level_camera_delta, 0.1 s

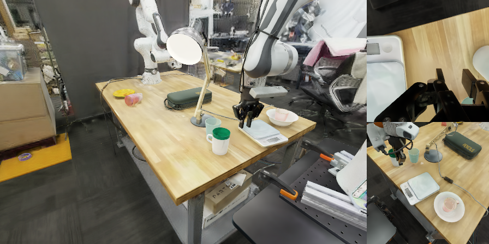R 256 389 666, -4 99 -9, -95 -7 -29, 31. Camera 508, -1 49 87, 100 2 0

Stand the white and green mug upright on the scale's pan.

R462484484504493498542
